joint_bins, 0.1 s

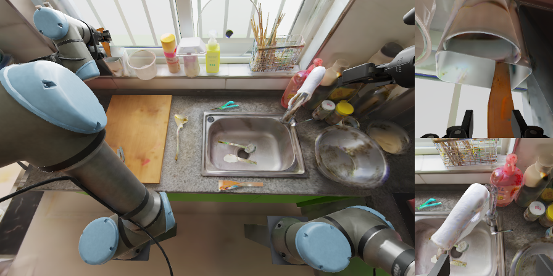R joints -73 -54 -110 -77 83 15, 376 -369 609, 52 1 -85, 0 -100 -1, 88. L joints -63 -110 -96 -16 77 -173, 761 485 460, 72 13 -68, -23 97 -5, 44. Camera 51 -1 941, 44 2 -90, 2 -100 -2

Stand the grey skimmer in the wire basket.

128 128 128 128 128 128 255 128 128 128 128 128 128 127
